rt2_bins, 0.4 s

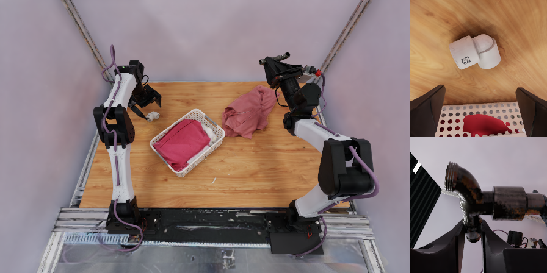R 477 -194 376, 87 33 36, 34 11 -93, 19. L 490 296 78, 15 1 -99, 74 -67 10, 87. Camera -115 12 855, 51 2 -86, 2 -100 -2

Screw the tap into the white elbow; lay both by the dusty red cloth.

0 128 129 128 129 128 128 255 128 128 128 128 128 128 0
